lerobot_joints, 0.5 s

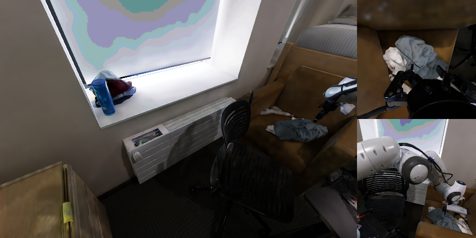R joints -27 70 0 -70 0 142 -50, 646 -330 -138, 2 -1 -100, -36 93 -2, 76. Camera 25 890 570, 74 -15 -66, -18 -98 2
{"j1.pos": -27.2, "j2.pos": 70.0, "j3.pos": 0.3, "j4.pos": -70.1, "j5.pos": 0.0, "j6.pos": 141.5, "j7.pos": -49.7, "grip.pos": 87}

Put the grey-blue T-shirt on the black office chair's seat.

{"j1.pos": -28.8, "j2.pos": 83.4, "j3.pos": 1.5, "j4.pos": -53.3, "j5.pos": 0.9, "j6.pos": 137.2, "j7.pos": -50.9, "grip.pos": 86}
